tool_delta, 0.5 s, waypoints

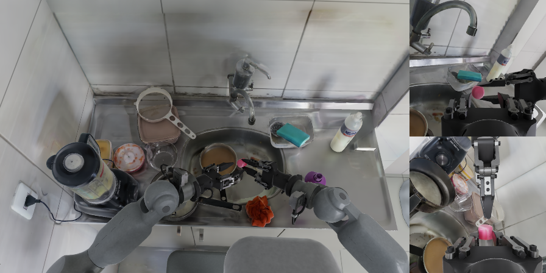R 117 1077 425, -75 37 54, 4 -80 60, 26. L 90 1057 404, 77 39 50, 63 -45 -63, 51. Camera 1435, -1 90 44, 100 1 0

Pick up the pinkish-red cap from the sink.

R487503492500497499474 L500500500500500500499
